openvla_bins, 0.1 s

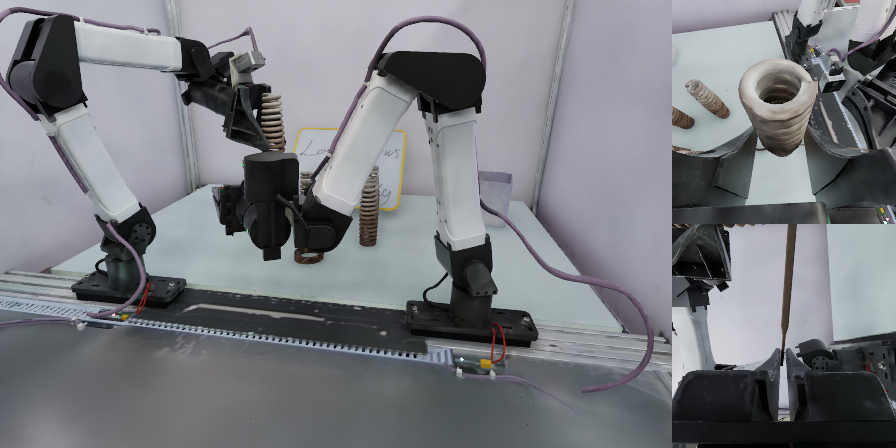R -193 -52 700, -38 -34 86, -5 94 35, 5. L -122 -161 796, 87 42 -26, -41 31 -86, 48. Camera 403, 0 -93 -36

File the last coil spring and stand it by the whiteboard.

127 134 130 129 129 124 0 128 127 127 126 128 128 11
